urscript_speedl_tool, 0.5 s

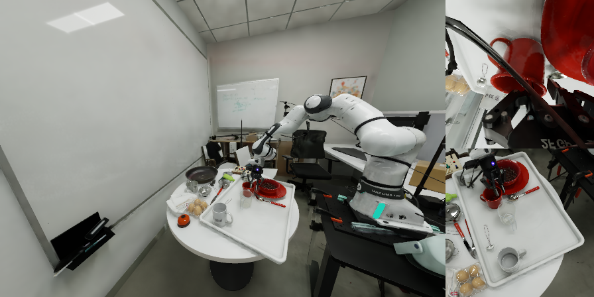R 207 514 793, -30 75 -59, 95 18 -25, 32. Camera 585, -1 26 97, 100 3 0

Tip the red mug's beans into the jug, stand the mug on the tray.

speedl(in_tool([0.000, 0.000, 0.000, -0.01, 0.01, -0.01]), a=5)
rq_move(255)
